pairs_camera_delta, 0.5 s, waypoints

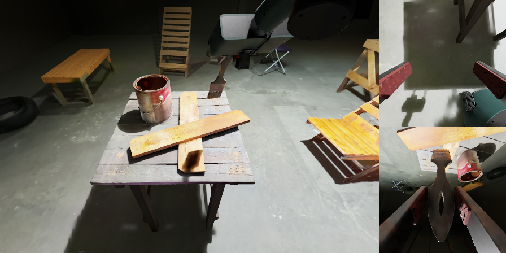R 106 -188 445, -18 0 98, -97 14 -18, 35. L -416 554 666, -1 37 93, 100 3 0, 86. Base. Camera 553, 0 -74 -67

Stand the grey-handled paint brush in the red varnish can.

R: position x=+0 y=+0 z=+0 grip=-35 | L: position x=+0 y=+0 z=+0 | base forward=+18 left=-10 turn_left=+2.3
